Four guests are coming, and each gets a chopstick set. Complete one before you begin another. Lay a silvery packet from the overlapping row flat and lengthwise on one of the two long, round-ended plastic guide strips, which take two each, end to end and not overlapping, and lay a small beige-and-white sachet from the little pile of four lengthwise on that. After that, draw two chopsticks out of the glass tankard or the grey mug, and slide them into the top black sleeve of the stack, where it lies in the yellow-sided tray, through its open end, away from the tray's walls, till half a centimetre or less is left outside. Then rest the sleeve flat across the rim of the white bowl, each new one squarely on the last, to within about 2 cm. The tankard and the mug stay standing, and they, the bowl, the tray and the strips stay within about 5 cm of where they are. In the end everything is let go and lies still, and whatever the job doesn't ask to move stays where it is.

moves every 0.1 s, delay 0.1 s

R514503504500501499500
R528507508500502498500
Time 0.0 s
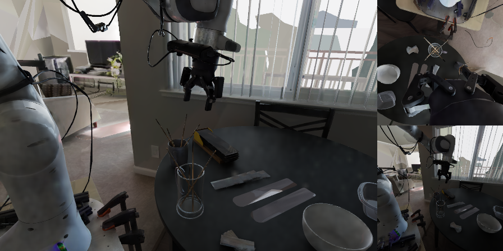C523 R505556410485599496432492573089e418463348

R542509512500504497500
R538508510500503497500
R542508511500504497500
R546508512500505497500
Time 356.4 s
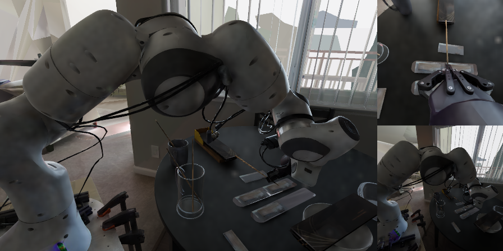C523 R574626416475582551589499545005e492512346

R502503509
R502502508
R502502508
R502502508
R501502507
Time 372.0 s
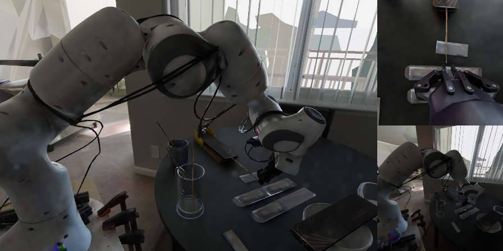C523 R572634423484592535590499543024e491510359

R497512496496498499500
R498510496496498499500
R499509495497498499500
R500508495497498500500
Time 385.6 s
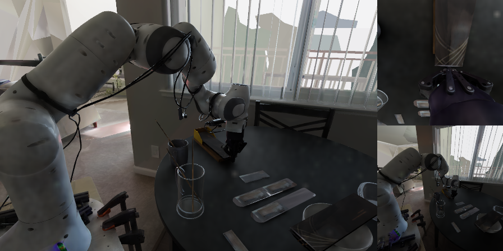C523 R550637464500600500590500544000e476510395

R498499499
R498499499
R498499499
R499499499
R498499499
R498499499
R498499498
R499499499
R498499499
R499499499
R499499499
R499499499
R499498499
R499498499
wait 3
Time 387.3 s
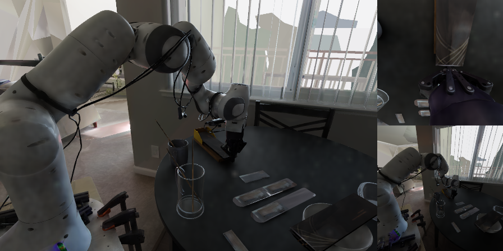C523 R550636464500600500590500544000e475509394

hold
hold
hold
R504496494500500500540
R507490487500500500540
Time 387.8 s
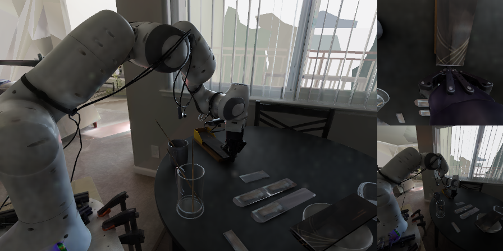C523 R550636463500600500590500544002e475509394

R508481482502492500539
R506472479503483500530
R501465481504476500521
R496461486505472500512
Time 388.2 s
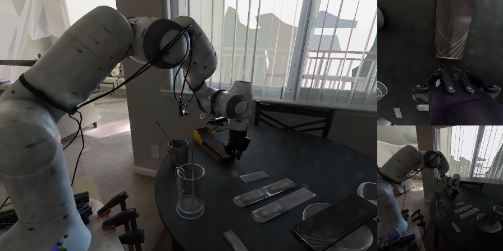C523 R553632459501600500586499550035e475505391

R492459490506470500500
R489459493506469499500
R488460494506469499500
R488460494506470498500
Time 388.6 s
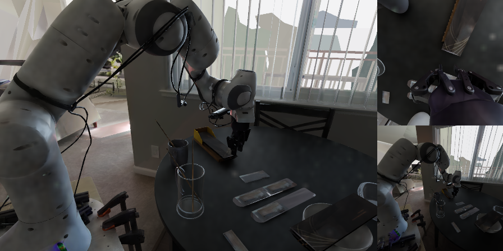C523 R552620456500600505570497572043e474497384

R488461495506470498500
R488461495506470498500
R486462494506470497500
R484462492506470497500
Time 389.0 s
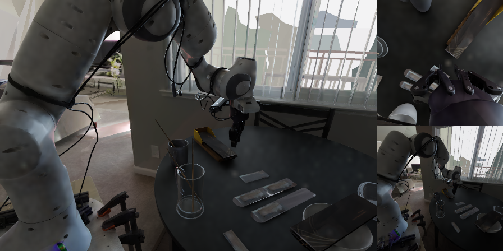C523 R549609455500600509546492588043e470489377

R480464489506470497500
R477466487506470497500
R475468485506470497500
R474470483507471496500
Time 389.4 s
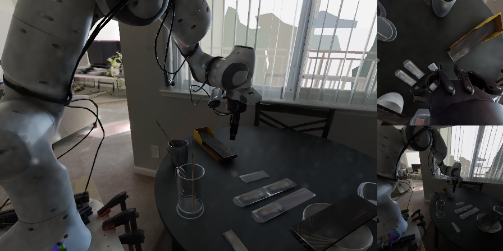C523 R544599452500599513519487597043e465482371

R473472482507471496500
R472473480508471495500
R472475479508471494500e457474486
R473475479508471493500e454475488
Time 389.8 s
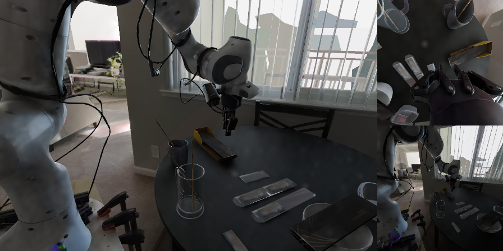C523 R536592446498598517490483598043e457475365

R473476478507472492500
R473476478507472491500
R473477477507472491500
R473478477507472490500
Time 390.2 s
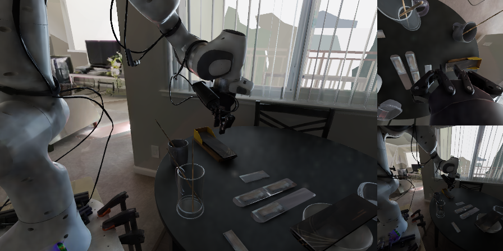C523 R528586440497597522462478590043e445469362

R474478477507472489500
R474479477507472489500
R473479477507472489500
R473479476507472489500
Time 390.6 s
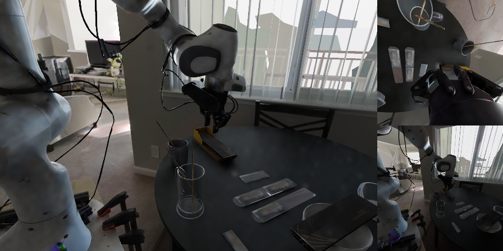C523 R519583433497596527438477575043e431465360

R472478475507472489500
R473478476507472489500
R472478478507472489500
R471478481507472488500
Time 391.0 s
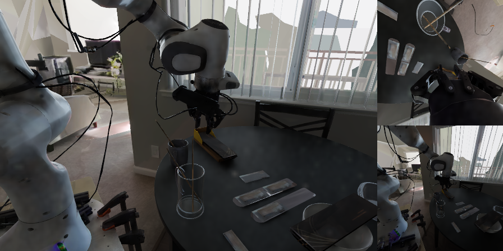C523 R511580424497595531418480554043e417463359

R470478482508472488500
R470479482508472487500
R479482489507479490500
R481482491507481491500
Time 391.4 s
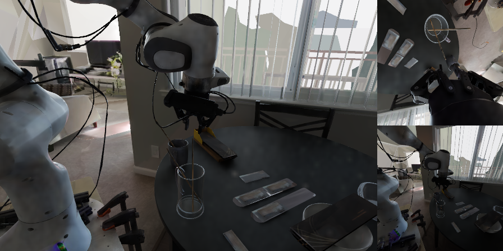C523 R503577416497594534406486530043e404464356

R483483493507482491500
R484484494507482491500
R489485498506487493500
R491486500506488494500
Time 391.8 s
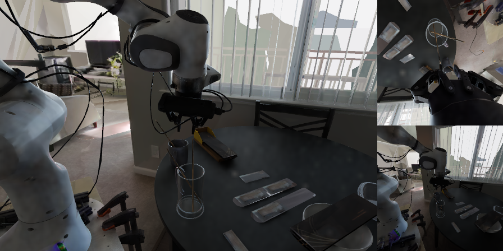C523 R497575411498593537401492515043e395466353

R493486502506489494500
R494486502506490494500
R495487503506491495500
R495487503506491495500
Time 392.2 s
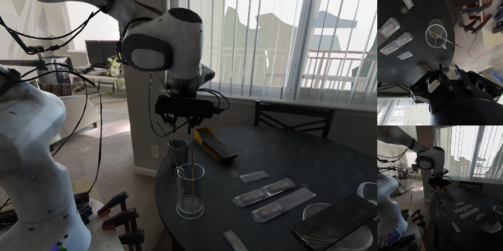C523 R494574409498592538400495506043e391467351

R495486503505491495500
R496486503505491495500
R498487505505493496500
R500488506505494496500
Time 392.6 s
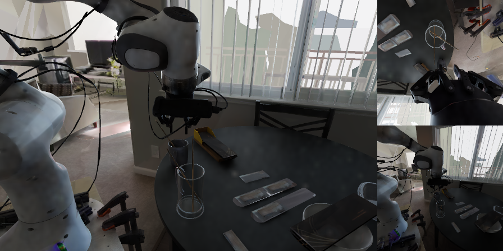C523 R492573407498592539400498500043e387468349

R502489507504496497500
R503489508504497498500
R504489509504497498500
R505489509504497498500
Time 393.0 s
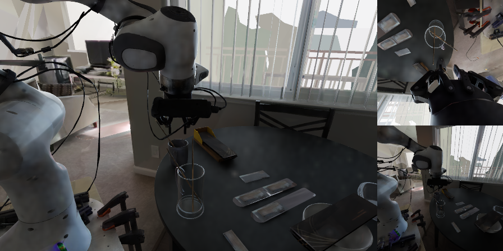C523 R491573407498592540400499498043e386469348

R505489509504498498500
R504491507503498499500
R503494505
R502497503
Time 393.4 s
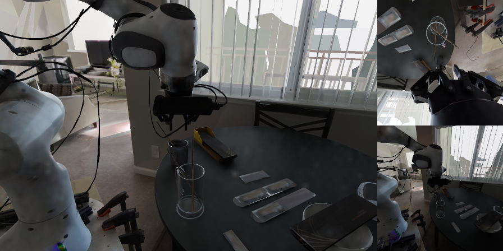C523 R492571408499591542400501495043e385469348

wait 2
R501502500
R501502500
R501502500
hold
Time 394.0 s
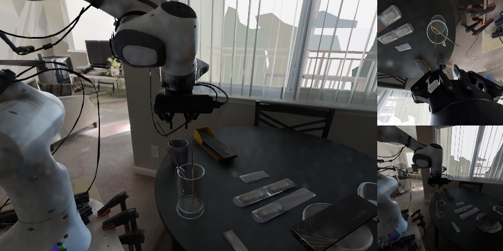C523 R492570409498590543400501495043e386469348

hold
hold
hold
hold
